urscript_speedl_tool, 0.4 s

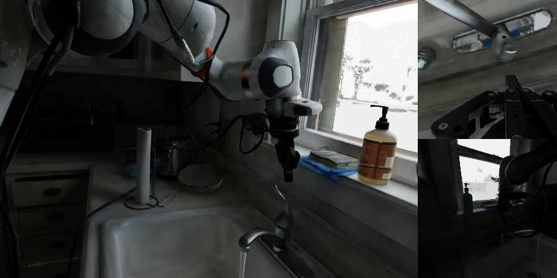R 227 247 709, 20 98 0, -6 1 100, 0. Camera 483, 1 21 98, 100 -6 0

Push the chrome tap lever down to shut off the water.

speedl(in_tool([0.035, -0.004, 0.045, 0.01, 0.00, 0.03]), a=5)
rq_move(255)
